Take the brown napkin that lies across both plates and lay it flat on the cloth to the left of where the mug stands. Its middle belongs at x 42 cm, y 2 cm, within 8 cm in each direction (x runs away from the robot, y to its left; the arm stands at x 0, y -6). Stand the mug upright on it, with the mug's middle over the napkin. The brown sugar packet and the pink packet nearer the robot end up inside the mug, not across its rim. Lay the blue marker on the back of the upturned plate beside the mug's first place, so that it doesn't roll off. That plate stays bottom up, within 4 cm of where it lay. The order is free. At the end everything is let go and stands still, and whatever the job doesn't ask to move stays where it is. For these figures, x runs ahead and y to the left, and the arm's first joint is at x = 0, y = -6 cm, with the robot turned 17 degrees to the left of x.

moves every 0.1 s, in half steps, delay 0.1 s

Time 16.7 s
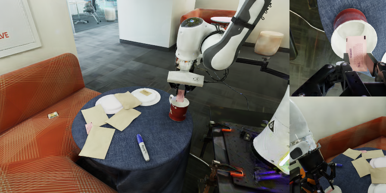C534 R548611425507597524404501527034e603461366

hold
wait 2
R501528499
R502552496
R503552497
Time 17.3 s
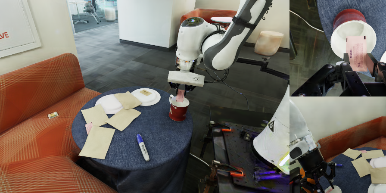C534 R548612424507597524403500525034e603461367

R500562500
R497562503
R494550508
R493548513
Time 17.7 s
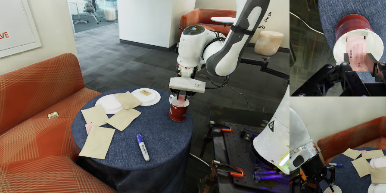C534 R549618422506597523403500524034e597463369

R488546514
R488544514
R490538512
R490534512
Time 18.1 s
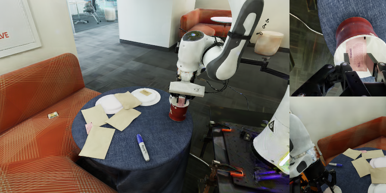C534 R549623422506597523403501524034e592465371

R490532512
R488532514
R490528512
R490530512
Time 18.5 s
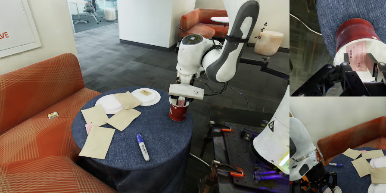C534 R549626423506597523403501525034e589467372

R488530511
R488526511503502500514
R488522511503502500507
R491518511504504499507
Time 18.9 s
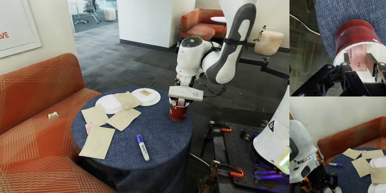C534 R549628423506597523403500524038e586468373

R494516511
R493516510
R493514510
R494510508
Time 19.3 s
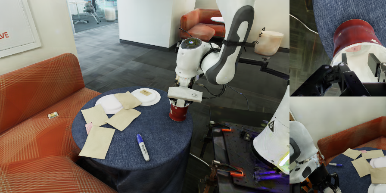C534 R549629423507597524403500525041e584469373

R497506506
hold
hold
R500496497
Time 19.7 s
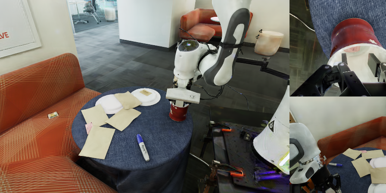C534 R548630424508597525403501526041e582471373

R500496497
R500496497
R500496497
R502496496
R502496496
R502496496
R503496497
R503496497
R503496497
R503496497
R503496497
R503496497
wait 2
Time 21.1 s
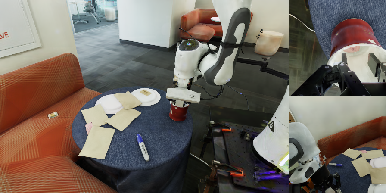C534 R548630424507597524403500526041e582471373

hold
hold
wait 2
R501474501
R501446501
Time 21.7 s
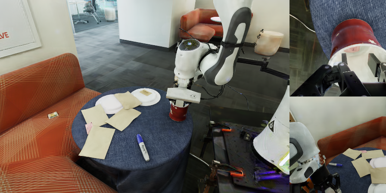C534 R548630424507597524404500526041e583470372

R496402510499490499500
R491368514499482499500
R477378531500476500500
R468402542500474500500
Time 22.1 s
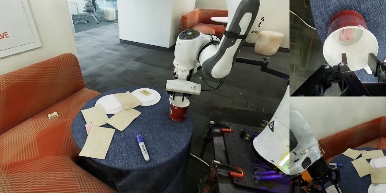C534 R545618427505596526402500521041e593465370

R465434544499474499500
R458466554500466497521
R445484566502458496521
R453496555502466496518
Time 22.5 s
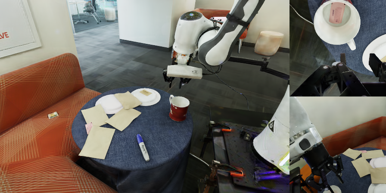C534 R540606433500596527400498506049e602461367

R443506562502466496509
R435514568501466499500
R430518572501464499500
R424524580503464500500
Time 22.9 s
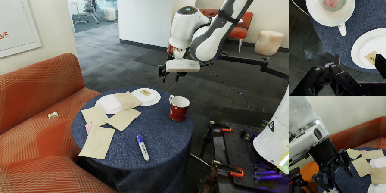C534 R534603441496596528401499489062e599462369

R420530584503462500500
R420532584503462500500
R419544583503460500500
R419554583503458500500
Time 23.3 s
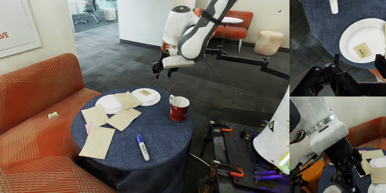C534 R526603451491595529404500471062e593466374

R427556572501464501500
R429570567501462501500
R429580565501460504500
R436576555501464504500
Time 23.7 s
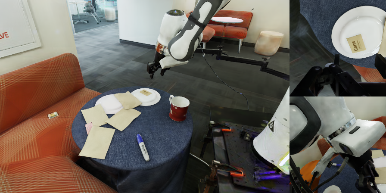C534 R518608461486595529412501453062e588471383

R442584549500466506500
R447586542500468506500
R450584537500470506500
R453578531500474506500
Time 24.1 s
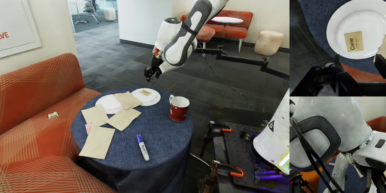C534 R514616467481594527421502438062e585478392

R461560523498482504500
R464552517498486504500
R467546515500486506500
R470544512500488506500
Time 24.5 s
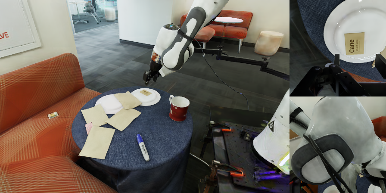C534 R511623469479594525427502432062e583484398

R474544511500488506500
R474544511500488506500
R474544511500490506500
R476544512500490506500
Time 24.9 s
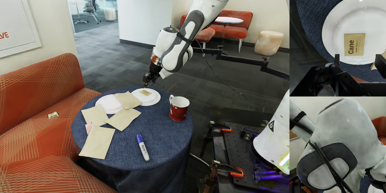C534 R510626470477594525430502428062e583487401

R476540509498490504500
R477534508498492504500
R479528507498494504500
R480524505
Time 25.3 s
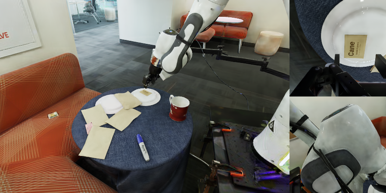C534 R510628471477594524432502426062e583489403

R480522505
R482522504
R484520504
R490516504
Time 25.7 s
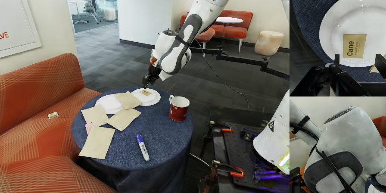C534 R508630471476594523433501425062e583490404

R494510503
R496502501
hold
R501494499
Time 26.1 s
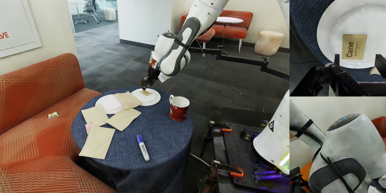C534 R507632471474594523434500425062e582492406

R503494497
R503496497
R503496497
R503496497
R503496497
R503496497
R503496497
R504514499
R503528500
R503534500500498500500
R501542501
R501544504
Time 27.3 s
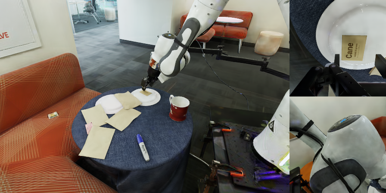C534 R507633471474594522434500425062e582493406

R500544506
R497540508
R494534511
R493528513
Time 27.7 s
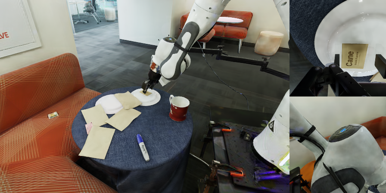C534 R508637470474594522434499425062e581495407

R494526511
R493524510
R494524508
R494524508
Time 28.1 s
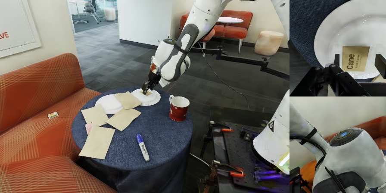C534 R508639470474594522434499425062e581497408

R496524507
R494522508
R494520508
R494516508
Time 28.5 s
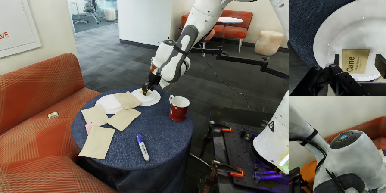C534 R508640470474594522434499424062e580497408

R494516511
R494514511
R494514508
R494510506
